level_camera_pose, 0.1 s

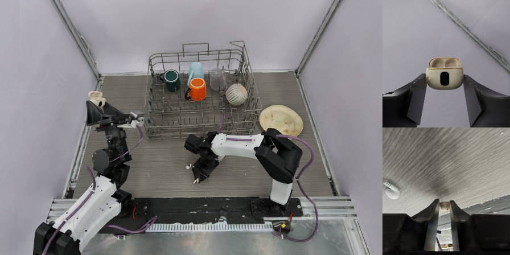R 9 917 293, -7 99 -10, 75 -1 -66, 18. L -316 565 429, -21 -52 83, 38 73 56, 54. Camera 941, -2 86 51, 100 3 0
R502729323493599490575499434018 L421641357479448583538573556054

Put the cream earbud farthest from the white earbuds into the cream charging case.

R501725324492599491575500434014 L421641357479448583538573556043
